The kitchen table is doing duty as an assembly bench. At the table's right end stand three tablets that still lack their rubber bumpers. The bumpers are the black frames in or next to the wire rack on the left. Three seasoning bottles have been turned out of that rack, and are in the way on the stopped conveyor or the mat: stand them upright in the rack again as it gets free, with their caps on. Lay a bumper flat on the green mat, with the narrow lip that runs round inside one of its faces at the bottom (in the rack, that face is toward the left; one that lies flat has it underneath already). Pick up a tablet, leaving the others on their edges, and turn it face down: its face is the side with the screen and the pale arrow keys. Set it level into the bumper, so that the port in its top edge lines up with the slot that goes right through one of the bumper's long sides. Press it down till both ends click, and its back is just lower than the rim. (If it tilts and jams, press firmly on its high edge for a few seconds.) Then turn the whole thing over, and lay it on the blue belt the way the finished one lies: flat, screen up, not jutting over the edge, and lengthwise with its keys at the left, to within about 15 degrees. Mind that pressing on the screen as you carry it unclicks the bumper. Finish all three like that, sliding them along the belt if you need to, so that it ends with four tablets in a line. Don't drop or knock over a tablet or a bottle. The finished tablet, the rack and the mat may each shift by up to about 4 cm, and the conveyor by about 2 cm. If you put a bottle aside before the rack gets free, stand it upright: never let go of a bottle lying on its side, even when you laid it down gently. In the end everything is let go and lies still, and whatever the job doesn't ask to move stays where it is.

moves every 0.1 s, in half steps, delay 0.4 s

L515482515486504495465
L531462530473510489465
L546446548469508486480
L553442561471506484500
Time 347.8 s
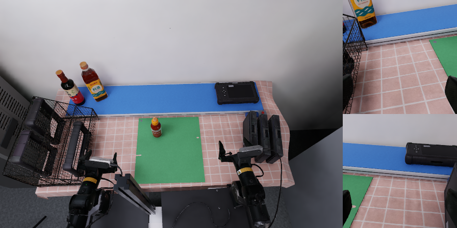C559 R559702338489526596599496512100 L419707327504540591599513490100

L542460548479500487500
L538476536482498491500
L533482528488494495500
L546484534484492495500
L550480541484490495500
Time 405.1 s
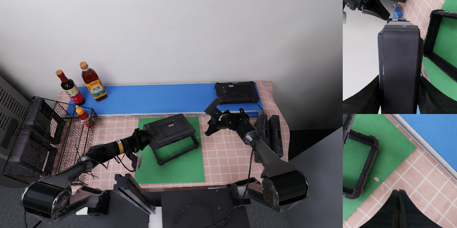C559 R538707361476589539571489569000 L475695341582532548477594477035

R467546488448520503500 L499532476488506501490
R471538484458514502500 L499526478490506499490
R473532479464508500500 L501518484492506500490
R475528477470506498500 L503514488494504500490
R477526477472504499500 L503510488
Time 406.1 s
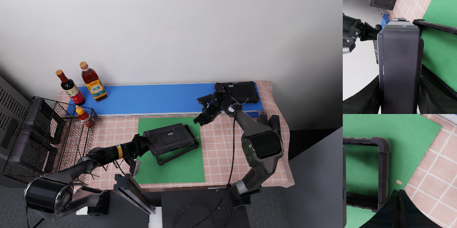C559 R529717365477597501586520547000 L474702336583537542474592471035

R493520478480500497500 L500502496
R497518478484500497500
R503518478486498497500
R505518478486498497500
R505518478486496497500
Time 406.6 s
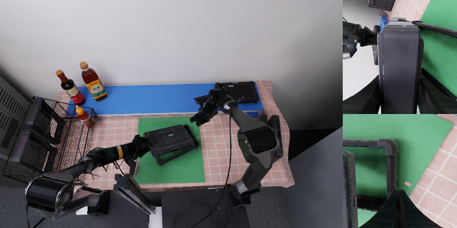C559 R526718365476597495587523544000 L474703335583538541474591469035

R505518478486496497500
R503514482490498499500
R503508490494498500500
R502506492
R502506494
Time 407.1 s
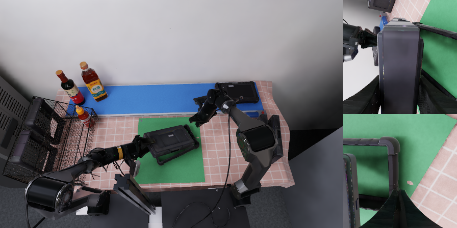C559 R525719364477597492587524543000 L474703335583538541474591469035

R502504496
R502502496
hold
hold
hold
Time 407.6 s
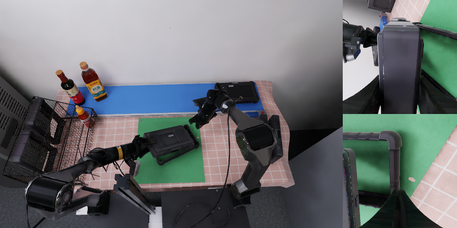C559 R525720362477597488587525543000 L474703335583538541474591469035

hold
L500514502
L500528504502498500490
L498540504
L496542508504496502490
L497526510
L497510510
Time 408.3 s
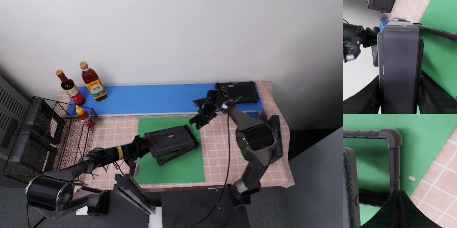C559 R526720362478597488587525543000 L474704335583538540474591468035

L497500510
L497496510
L500502508512504503490
L502506506522510507490
L504508504529512512490
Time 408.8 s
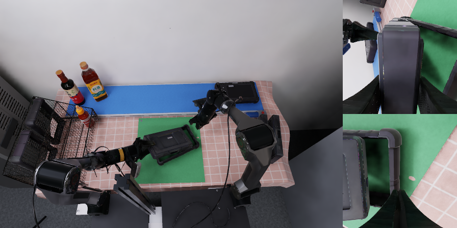C559 R526720362478597488587525543000 L473711336582539542473591467035

L504508502529512512490
L502514502522508507490
L502522500512504505490
L502526498506502502490
L500528498
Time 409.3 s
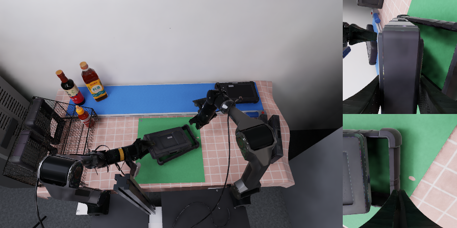C559 R526720362478597488587525543000 L473713337582539542468592477035

L498532496500502502490
L496534494500500504490
L498524494500502504540
L498516492500502504540
L496516494498500506540
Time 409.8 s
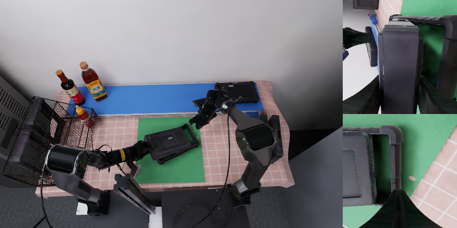C559 R526720362478597488587525543000 L473717337582538542466592484035

L494524492495502510539
L495526490495502510523
L495528490493502512509
L495524490495502510500
L495520490496502508500
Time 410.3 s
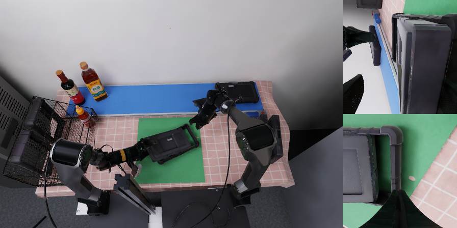C559 R526720362478597488587525543000 L473717338583534544469594486083

L496516492496502506500
L496514492496500506500
L496512492496500504500
L471504480494496504500
L445494471492492502500
